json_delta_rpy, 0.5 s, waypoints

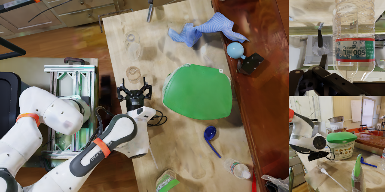R 306 151 138, -8 93 -36, -100 -8 0, 88. Camera 355 -10 1139, 0 8 -100, 100 1 0

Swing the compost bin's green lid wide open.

{"arm": {"position": {"x": 15.7, "y": -71.9, "z": 17.6}, "rotation": {"roll": -4.4, "pitch": 0.5, "yaw": -2.0}, "grip": 0.82}}
